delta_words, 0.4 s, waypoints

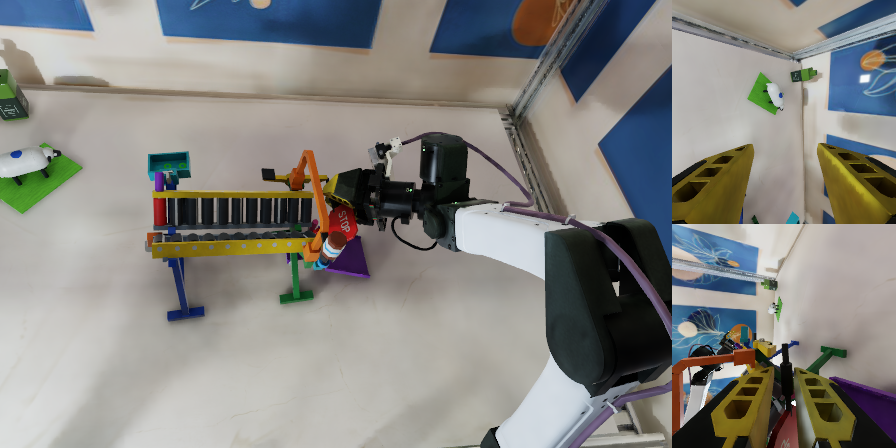R 59 571 419, -93 30 22, 32 95 6, 18. L -421 475 344, -27 64 72, 0 -75 66, 61. Camera 699, 10 84 54, 99 -12 0

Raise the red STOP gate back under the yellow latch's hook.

R left 3 up 9 away 9 tipaway 1 ccw 1 tipleft 2 close 1 L right 0 open 1
